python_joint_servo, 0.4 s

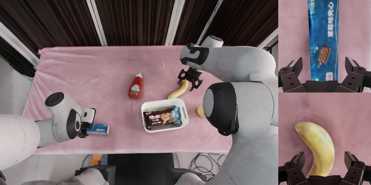R joints 0 36 -6 -106 16 121 -27, 553 -263 32, -32 21 -93, -56 -83 0, 68. L joints -3 -7 13 -171 -4 156 61, 274 290 54, -13 -8 -99, -99 3 13, 72. Camera 140 -3 874, 39 3 -92, 4 -100 -1
right.servo_j([0.004, 0.631, -0.105, -1.842, 0.286, 2.104, -0.468])
right.gripper.move(0.068)
left.servo_j([-0.046, -0.119, 0.225, -2.987, -0.078, 2.723, 1.064])
left.gripper.move(0.072)

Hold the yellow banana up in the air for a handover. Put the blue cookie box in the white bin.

right.servo_j([0.004, 0.644, -0.099, -1.853, 0.291, 2.129, -0.471])
right.gripper.move(0.028)
left.servo_j([-0.076, -0.050, 0.230, -2.985, -0.149, 2.788, 1.111])
left.gripper.move(0.032)
